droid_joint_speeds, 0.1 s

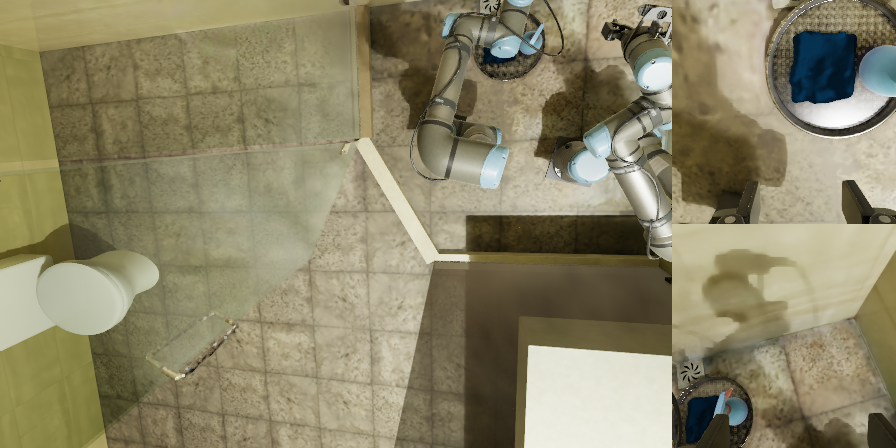R joints -43 -54 -109 -85 71 43, 374 -173 616, 50 2 -87, 0 -100 -2, 88. L joints -89 -83 -122 -78 94 -9, 348 141 330, -19 6 -98, 16 -98 -9, 56. Camera 22 175 2000, -26 22 -94, 20 -94 -27

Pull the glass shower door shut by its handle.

[0.00, 0.00, 0.00, 0.00, 0.00, 0.00, 0.00, 0.80, 0.40, 0.03, -0.75, 0.25, -0.26, 0.36]
